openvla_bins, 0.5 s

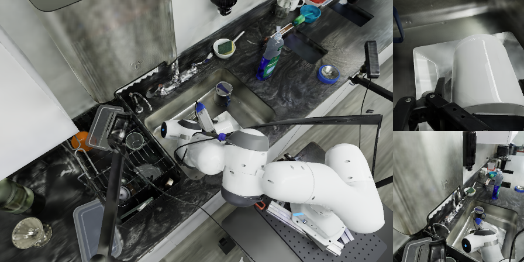R 124 -8 1304, 77 -2 64, 37 83 -41, 84. Camera 1204, 0 -45 -89

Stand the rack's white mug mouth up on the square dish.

128 128 128 128 128 128 255
